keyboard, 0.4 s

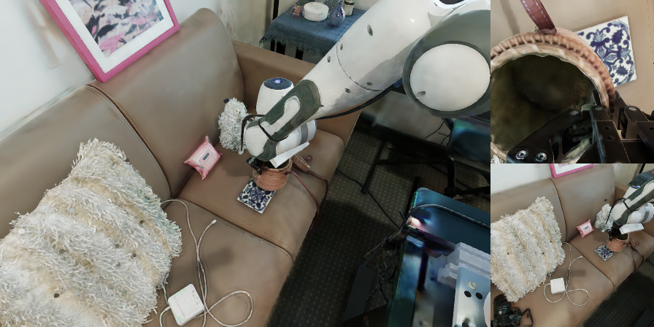R 54 746 530, -7 100 -5, -76 -8 -64, 14. Camera 862, 0 80 60, 100 0 0

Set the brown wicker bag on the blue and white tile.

> a26 f15 s29 i4 l4 x14
